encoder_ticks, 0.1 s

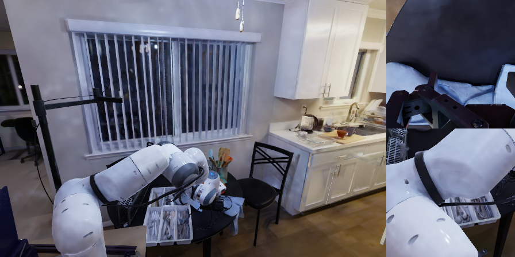R joints 22 68 19 -87 -16 170 -25, 553 485 66, 12 33 -94, -93 36 0, 88. Camera 238 -502 926, 18 94 -29, 98 -19 0
2299,2820,2259,1057,1866,3980,1758,88

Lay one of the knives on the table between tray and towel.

2326,2672,2220,896,1848,3912,1794,74
